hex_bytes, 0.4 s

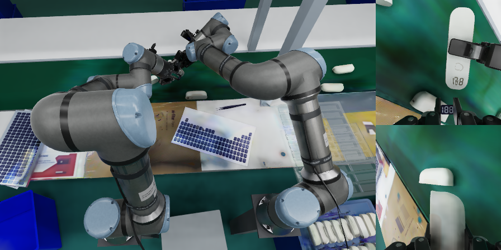R -71 853 777, -69 64 -34, 51 77 39, 39. L -58 816 695, 47 81 35, 59 -58 56, 18. Camera 949, -1 88 47, 100 1 0

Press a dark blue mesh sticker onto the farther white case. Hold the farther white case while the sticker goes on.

8027F77F9800800800FFF7F78037F97FB7FD805FF7
